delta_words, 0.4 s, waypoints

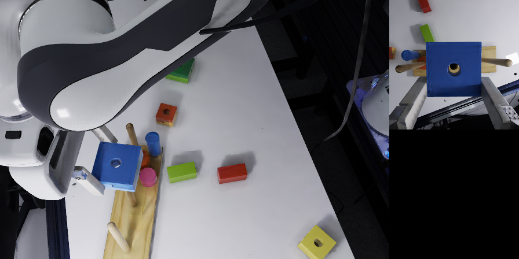R -149 600 269, 25 97 -3, -14 0 -99, 69. Camera 815, 0 87 49, 100 0 0

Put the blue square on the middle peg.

R left 2 down 119 tipaway 0 close 40
